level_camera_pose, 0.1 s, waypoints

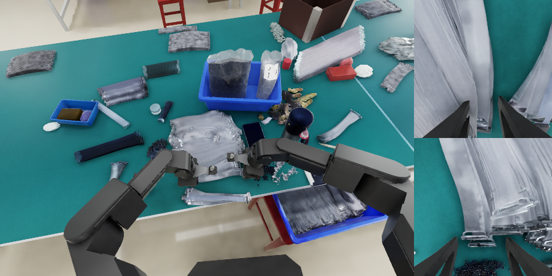R 116 780 334, -28 96 2, 5 0 100, 59. L -91 779 299, 11 99 6, -1 6 -100, 33. Base. Camera 795, -4 85 53, 100 4 0
R529695334472596502505500600059 L477695325511599506499506400033 B500500500

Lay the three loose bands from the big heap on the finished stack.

R529695334472596502505500600060 L478694325510599505497505400033 B500500499
